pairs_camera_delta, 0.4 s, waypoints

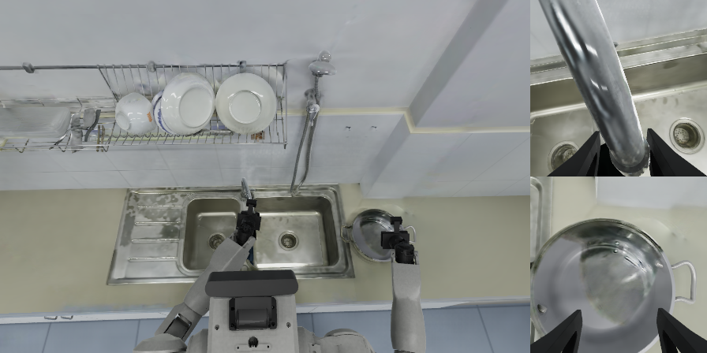R 546 249 1329, 15 -18 97, 99 -4 -16, 58. L -63 168 1399, 8 -31 95, 99 16 -3, 36. Camera 1518, 2 -48 -88

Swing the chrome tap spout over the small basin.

R: position x=+38 y=+16 z=+7 rotation rx=-2.9 ry=+2.0 rz=+2.3 grip=-15 | L: position x=-69 y=-6 z=-3 rotation rx=+0.2 ry=+2.7 rz=+3.7 grip=-1
